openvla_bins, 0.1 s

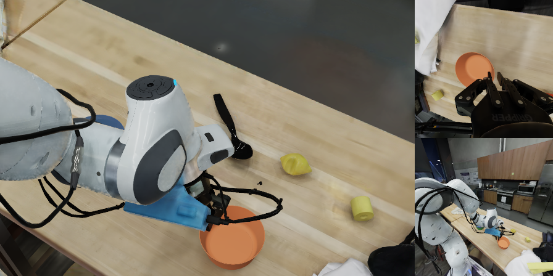R -9 155 952, 20 67 71, -91 -15 40, 23. Camera 897, 0 -62 -79

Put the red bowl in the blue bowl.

128 128 128 128 128 128 0
